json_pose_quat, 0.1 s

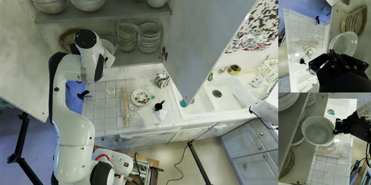R 459 154 642, 52 26 -81, 73 36 58, 3. Camera -55 -175 1165, 55 11 -83, 20 -98 0
{"arm": {"position": [0.459, 0.154, 0.642], "rotation": [0.162, 0.500, 0.810, 0.261], "gripper": 0.003}}

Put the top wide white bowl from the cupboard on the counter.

{"arm": {"position": [0.414, 0.152, 0.608], "rotation": [0.160, 0.493, 0.816, 0.256], "gripper": 0.000}}
